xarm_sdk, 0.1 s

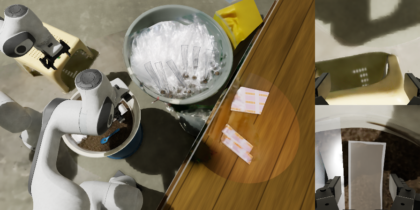R 272 -111 363, 0 0 -100, -21 -98 0, 55. L 328 300 305, 0 1 -100, -100 2 0, 85. Camera 198 -389 1136, 25 19 -95, 58 -81 0
right.set_servo_cartesian([271.6, -110.9, 362.9, -179.8, 0.2, -12.3])
right.set_gripper_position(548)
left.set_servo_cartesian([328.3, 300.3, 305.2, 180.0, 0.6, -91.3])
left.set_gripper_position(850)

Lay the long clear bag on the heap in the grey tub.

right.set_servo_cartesian([272.0, -111.7, 362.5, -180.0, 0.2, -12.2])
right.set_gripper_position(507)
